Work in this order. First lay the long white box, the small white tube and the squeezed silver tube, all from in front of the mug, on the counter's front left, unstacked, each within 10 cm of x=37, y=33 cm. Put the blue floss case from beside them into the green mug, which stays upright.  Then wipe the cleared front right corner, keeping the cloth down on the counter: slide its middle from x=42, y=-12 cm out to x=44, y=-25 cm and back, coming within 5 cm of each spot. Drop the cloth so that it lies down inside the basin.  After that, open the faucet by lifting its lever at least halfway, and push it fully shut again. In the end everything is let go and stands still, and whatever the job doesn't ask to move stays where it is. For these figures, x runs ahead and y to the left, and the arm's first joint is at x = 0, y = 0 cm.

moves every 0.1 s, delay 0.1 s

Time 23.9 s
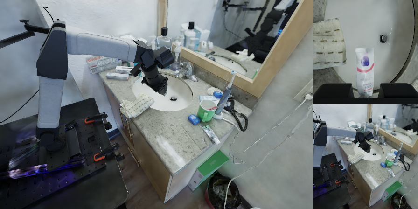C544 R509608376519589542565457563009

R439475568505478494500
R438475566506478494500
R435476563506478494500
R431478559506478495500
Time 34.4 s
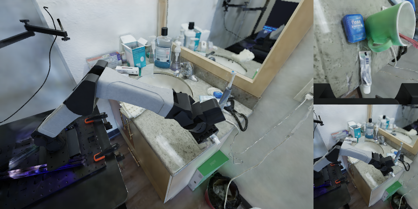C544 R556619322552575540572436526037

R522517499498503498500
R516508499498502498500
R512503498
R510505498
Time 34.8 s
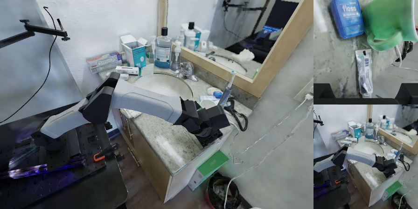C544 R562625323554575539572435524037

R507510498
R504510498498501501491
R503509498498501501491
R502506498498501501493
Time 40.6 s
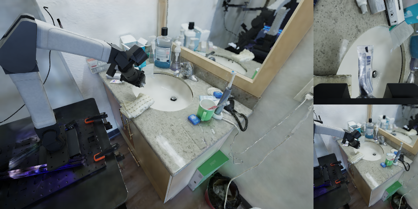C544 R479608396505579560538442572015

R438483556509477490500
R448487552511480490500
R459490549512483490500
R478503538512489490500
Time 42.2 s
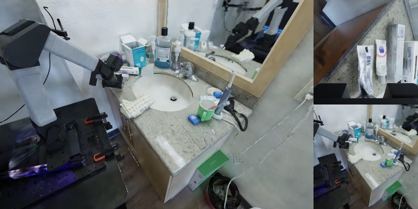C544 R448625414488577563511438577015

R508492512507499494500
R507493510506499495500
R506493509505499496500
R505494507504499497500
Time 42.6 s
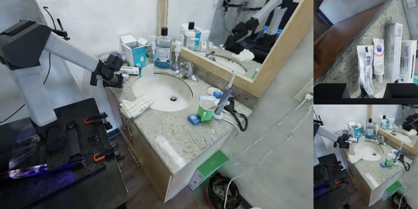C544 R449624415490575566509435575015

R503495505503499498500
R501497503
hold
hold
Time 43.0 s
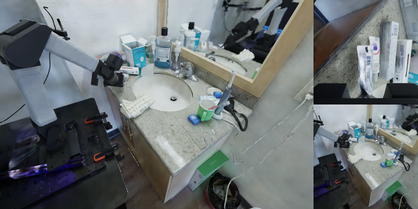C544 R450622417491573568507432573015

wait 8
R499504498498500501500
R499507498
R499510497497500501500
R499511498497500501500
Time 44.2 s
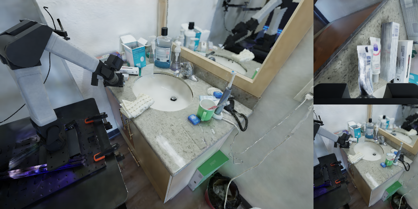C544 R449623417491573568507433574015

R499508498498500501520
R500505498498500501520
R501502499499501500514
hold
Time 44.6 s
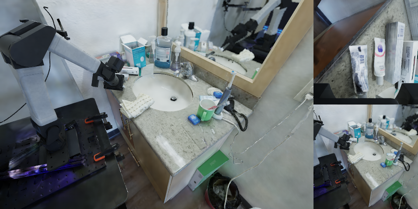C544 R449626417490574566508434575036

hold
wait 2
R501492497
R500484495
R503470496505500496500
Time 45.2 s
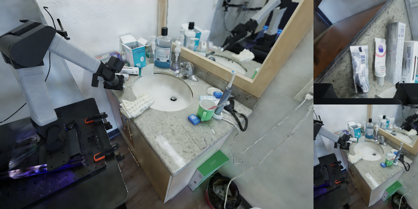C544 R449626416489575566508435575034

R506457498512500493500
R508448499521500488500
R509448497526500485500
R510454492527502486500
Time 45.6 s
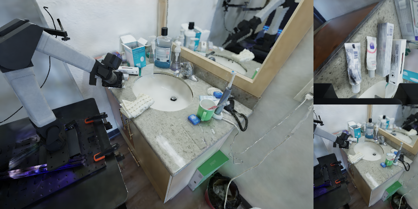C544 R449618414494569572506428569034

R512454489528505487500
R521459484524512494505
R527464481519519502505
R537471478513527513509
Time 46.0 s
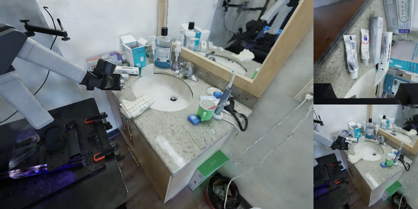C544 R451613408502556583504417556036

R543478473508533522505
R549484469506538527508
R552484468505540529505
R552485466505541529508
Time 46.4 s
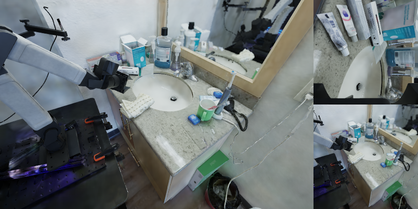C544 R464609400518552584533417544046

R550490464505541530505
R549499461505542532507
R547506459505542533500
R545509457506542533505
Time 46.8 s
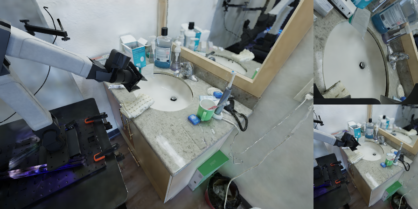C544 R484603389539555574571431514057

R545508456507543532500
R545508456509543530500
R545509456509543529500
R543511455510544528500
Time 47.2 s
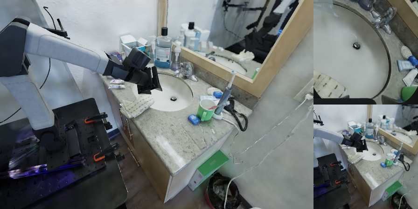C544 R501606376550564559586455476060

R542512454511544528500
R541513454511544527500
R541514453511544526500
R539513456510541523500
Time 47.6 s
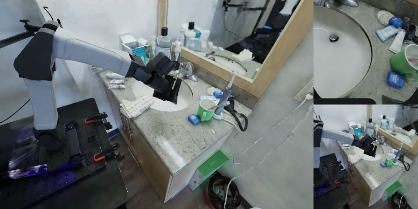C544 R519609361555572542574480436060

R535512459509537520500
R527507469507528514500
R522503479505519509500
R510500489503511505500
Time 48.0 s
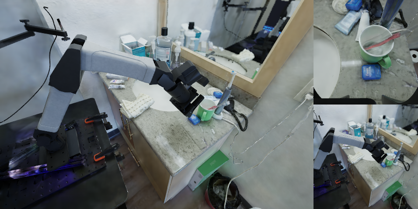C544 R533613349556578529550497413060

R503498495502506503500
R498499498501503502500
R499498499
R501497500
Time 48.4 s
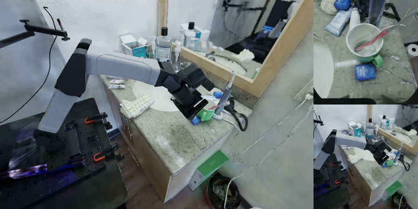C544 R534614347555579527544500410060

R501497500
R502496500
R502497500
R502497500
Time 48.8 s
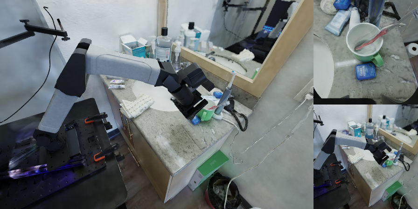C544 R534613347554579527544501410060

hold
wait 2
R506508503
R512516505500498499500
R517527508
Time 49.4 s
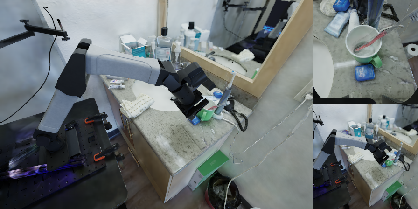C544 R535613347555579526543500410060

R520535511500497500500
R519531512500497499500
R518522512500497498500
R515511511501497497500
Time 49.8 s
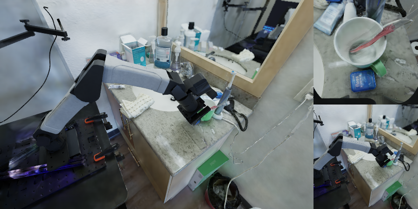C544 R539625348552581526544501410060

R515504510501498496500
R512502508501498496500
R509504508501498497500
R506505507500498498500
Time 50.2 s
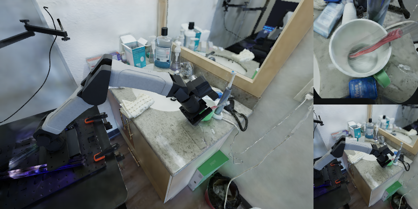C544 R543627350553580527544501410060

R505504506
R504502505
R504500505
R504499504
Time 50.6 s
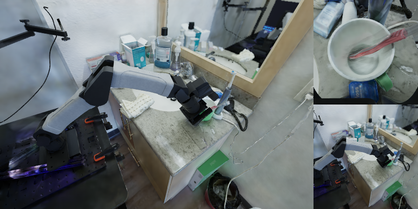C544 R543629351553580527544501410060

R503500504
R502501504500498498495
R502502503500499499495
R501502501500499499492
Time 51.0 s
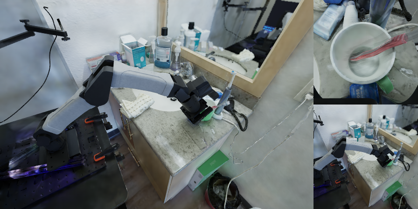C544 R544628351554579527545500411056

R500503500
R499503499500499501495
R498503499500500501493
R498503499500500501495
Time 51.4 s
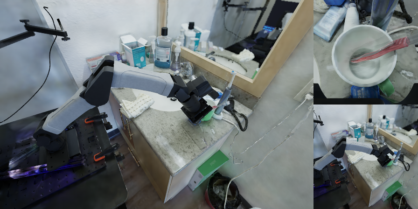C544 R545628352555579528546500411052

R498503499500500501490
R498503499500500501495
R498503499500500501495
R498503499500500501495
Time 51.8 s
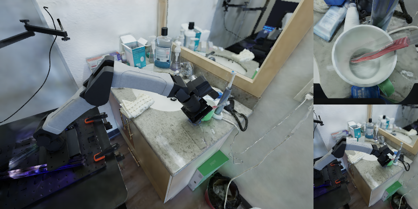C544 R545628352555579528546500411050

R498503500500500501505
R498503500
R498502500
R498503499
R498502499
R498503500
R498502500
R498502500
R498502500
R498502500
R498502499
R498502499
R498502500
R493495498
R489488495
R483473490500502499500
R478457487500504497500
R485445490501510489500
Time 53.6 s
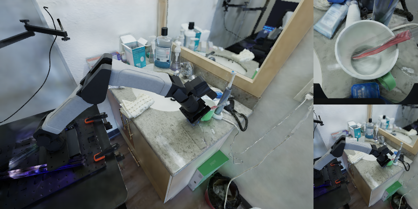C544 R541628351553580528546500411050

R501433494502516479500
R517424501503522468500
R530418509504526460500
R533419517505528456500
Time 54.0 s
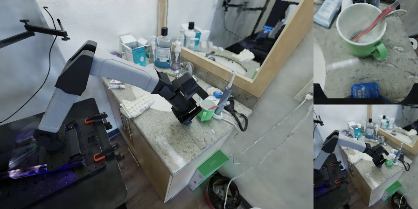C544 R532623347560578518534496406050

R533422519506529454500
R531425516506531454500
R528425512507532454500
R526422510507533454500
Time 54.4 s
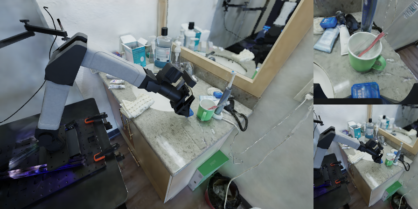C544 R535617355582557502511487401050

R523421510508533454500
R520428511509531457500
R516442511508529461500
R512461510507522471500
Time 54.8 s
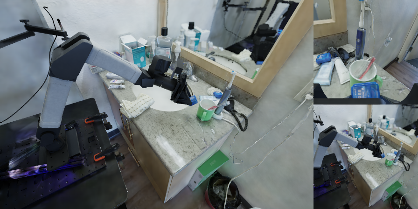C544 R539605362595526480483489402050

R511466510506515478500
R510461504506510482500
R510455501507507484500
R510455500507505486500
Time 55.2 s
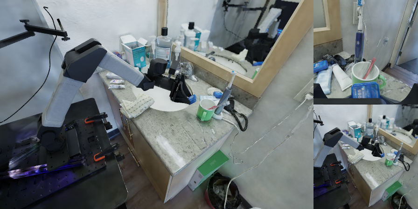C544 R540607365594514469470490405050

R509460500506504488500
R508463501506503489500
R507465501506503490500
R506469502505502491500
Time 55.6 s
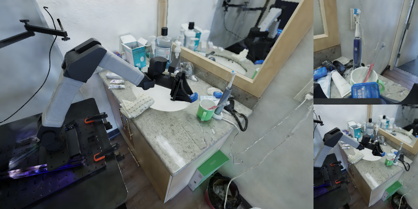C544 R540604365594511467468493406050

R504477501504501494500
R501486500502501497500
R500491499
R499492500
